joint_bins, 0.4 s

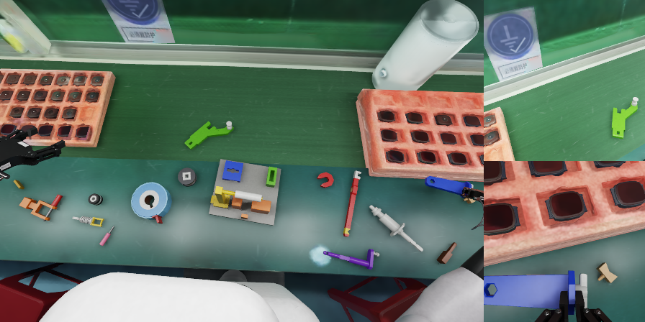R joints -3 37 48 -82 -34 57 65, 328 -684 118, 44 -26 -86, -28 -95 15, 7. L joints 27 42 -57 -121 -17 55 -68, 362 422 315, 75 -31 -58, -40 -91 -3, 70. Camera 142 -32 841, 33 1 -94, 4 -100 0

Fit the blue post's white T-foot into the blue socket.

121 148 128 118 128 147 148 0 128 128 128 128 128 128 128 255
